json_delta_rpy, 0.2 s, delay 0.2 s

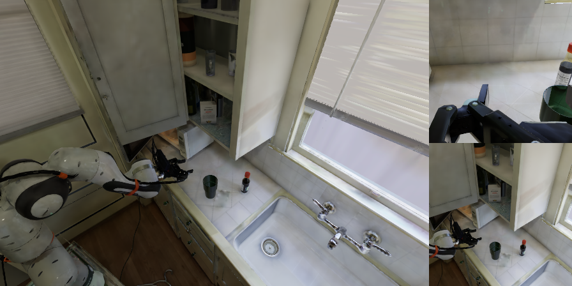R 666 -107 236, 88 -41 -25, -43 -90 -1, 88. Camera 97 -627 1074, 64 39 -66, 52 -85 0

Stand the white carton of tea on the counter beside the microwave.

{"arm": {"position": {"x": 25.6, "y": 16.4, "z": 41.5}, "rotation": {"roll": 0.1, "pitch": -0.2, "yaw": 2.2}}}
